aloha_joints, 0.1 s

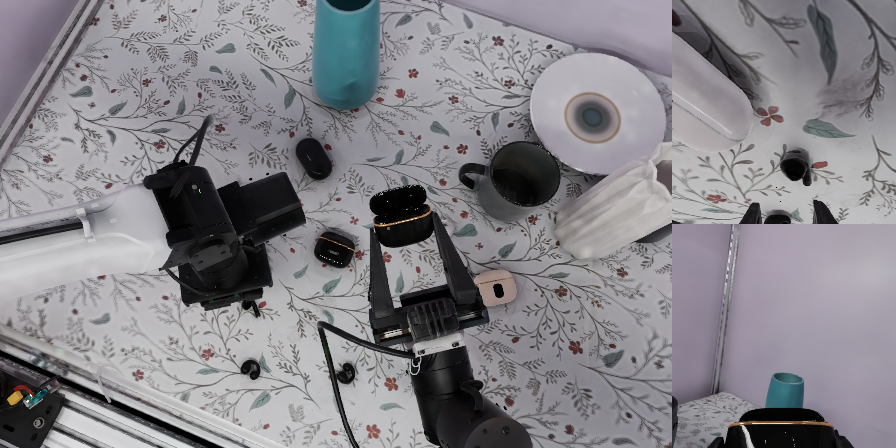R joints 53 108 47 81 15 -13, 330 -27 267, 75 57 34, 56 -82 14, 54. L joints -42 114 82 -62 12 -78, 239 140 48, -17 -11 -98, 58 -82 -1, 26. Camera 185 -14 757, 25 10 -96, 37 -93 0
[-0.730, 1.985, 1.431, -1.078, 0.204, -1.354, 0.28, 0.928, 1.893, 0.821, 1.420, 0.263, -0.235, 0.58]

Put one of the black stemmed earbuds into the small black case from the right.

[-0.732, 2.000, 1.400, -1.016, 0.204, -1.366, 0.28, 0.928, 1.893, 0.821, 1.420, 0.263, -0.235, 0.53]
